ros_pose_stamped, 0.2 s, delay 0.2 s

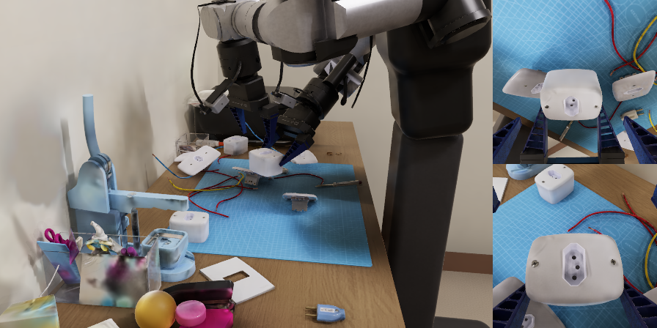R 316 59 123, 56 56 -62, 70 -71 -1, 79. L 350 89 188, -15 -15 -98, 71 -71 0, 102. Camera 209 1135 481, 15 -93 -33, -99 -16 0
right_pose: {position: {x: 0.3163, y: 0.0587, z: 0.1226}, orientation: {x: -0.832, y: -0.341, z: -0.403, w: 0.169}}
right_gripper: {position: 0.0794}
left_pose: {position: {x: 0.3498, y: 0.0889, z: 0.1880}, orientation: {x: 0.919, y: 0.379, z: -0.096, w: 0.040}}
left_gripper: {position: 0.1024}

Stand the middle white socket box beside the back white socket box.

right_pose: {position: {x: 0.3163, y: 0.0596, z: 0.1242}, orientation: {x: -0.831, y: -0.341, z: -0.405, w: 0.170}}
right_gripper: {position: 0.0391}
left_pose: {position: {x: 0.3475, y: 0.0861, z: 0.1694}, orientation: {x: 0.919, y: 0.381, z: -0.095, w: 0.039}}
left_gripper: {position: 0.1034}
